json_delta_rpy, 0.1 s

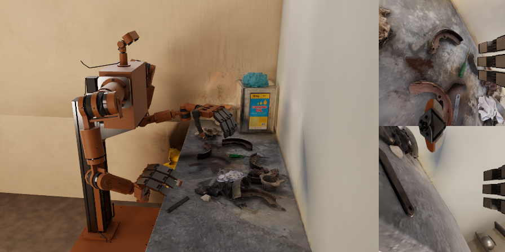R 322 -426 119, 92 -1 -39, 0 100 -2, 114, tips -129 -30 147, -226 -162 111, -204 -195 108, -175 -220 96. L 450 228 115, 1 3 -100, 100 9 1, 114, tips -132 40 142, -206 170 113, -182 201 111, -153 225 99. Camera 511 -1715 871, -9 93 -34, 99 10 0

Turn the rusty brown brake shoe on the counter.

{"left": {"position": {"x": -0.1, "y": -2.1, "z": -0.8}, "rotation": {"roll": 0.7, "pitch": 0.0, "yaw": 0.3}, "grip": 0.94}}
